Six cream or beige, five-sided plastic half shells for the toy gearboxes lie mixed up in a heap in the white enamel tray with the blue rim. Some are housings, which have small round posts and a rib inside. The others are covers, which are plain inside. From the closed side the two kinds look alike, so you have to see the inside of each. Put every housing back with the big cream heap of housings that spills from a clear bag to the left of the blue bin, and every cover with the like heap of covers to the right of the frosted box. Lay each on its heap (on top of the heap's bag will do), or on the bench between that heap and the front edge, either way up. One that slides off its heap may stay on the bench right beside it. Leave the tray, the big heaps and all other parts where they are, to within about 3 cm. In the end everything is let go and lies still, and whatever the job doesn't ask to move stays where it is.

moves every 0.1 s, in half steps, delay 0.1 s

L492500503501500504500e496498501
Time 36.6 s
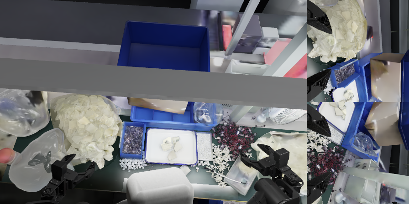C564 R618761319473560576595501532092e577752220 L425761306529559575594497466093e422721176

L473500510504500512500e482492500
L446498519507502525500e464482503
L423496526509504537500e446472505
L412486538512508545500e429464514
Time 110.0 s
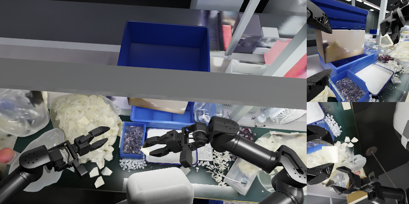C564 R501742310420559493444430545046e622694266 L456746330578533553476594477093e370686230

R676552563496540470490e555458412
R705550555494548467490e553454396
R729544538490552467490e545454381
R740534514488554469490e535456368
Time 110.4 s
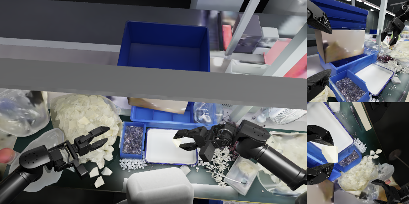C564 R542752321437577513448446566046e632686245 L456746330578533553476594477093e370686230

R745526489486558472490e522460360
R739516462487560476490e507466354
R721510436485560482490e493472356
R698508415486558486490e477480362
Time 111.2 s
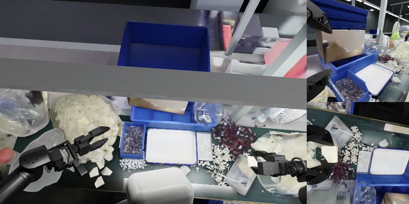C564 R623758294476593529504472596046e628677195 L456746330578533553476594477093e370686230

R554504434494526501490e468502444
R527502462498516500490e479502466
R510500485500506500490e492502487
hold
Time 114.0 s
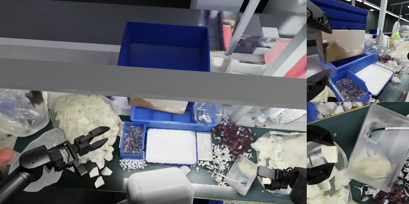C564 R657811284502600509528491595046e635683222 L456746330578533553476594477093e370686230

R501508496498500500516
R500504498498500500516
R502502498500500500513
R502502498500500500505
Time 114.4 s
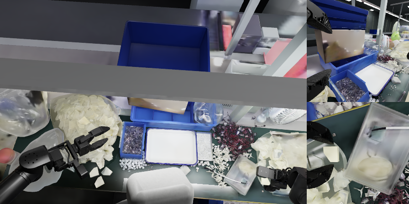C564 R657811284502600509528491595059e635683223 L456746330578533553476594477093e370686230

hold
R501500496
hold
hold
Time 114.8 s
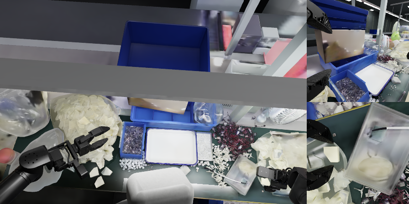C564 R657812284502600508528491596060e635683222 L456746330578533553476594477093e370686230

R500490500
R500480500
R501474504
R499472504
R501472504
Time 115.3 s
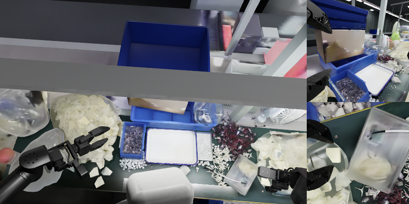C564 R657808283502600508528492596060e635681220 L456746330578533553476594477093e370686230

R501474506
R501474506502500500511
R499472506502500500511
R501472504502500500519
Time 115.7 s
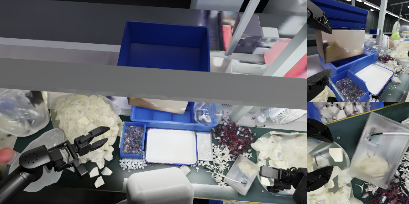C564 R657803283502600508528492596068e634680217 L456746330578533553476594477093e370686230

R499472506502500500514
R501472504500500500520
R501472506500500500514
R501482506502500500509
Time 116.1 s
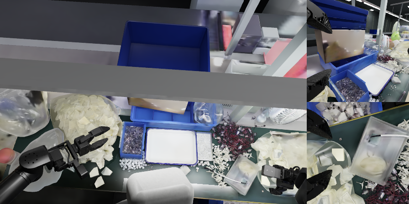C564 R657798282502600507529492596086e634678214 L456746330578533553476594477093e370686230

R499494506
R499498504
hold
hold
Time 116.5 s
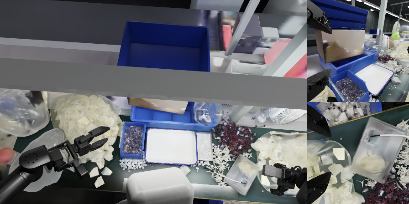C564 R657797283502600508529492595092e634678214 L456746330578533553476594477093e370686230

hold
hold
hold
hold
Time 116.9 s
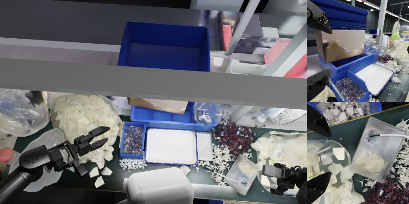C564 R657797283502600508528492595092e634678214 L456746330578533553476594477093e370686230

hold
hold
hold
hold
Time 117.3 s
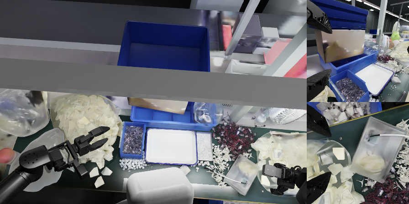C564 R657797283502600508529491595092e634678214 L456746330578533553476594477093e370686230

hold
hold
hold
hold
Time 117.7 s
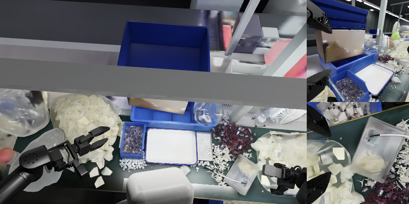C564 R657797283502600508529491595092e634678214 L456746330578533553476594477093e370686230

done
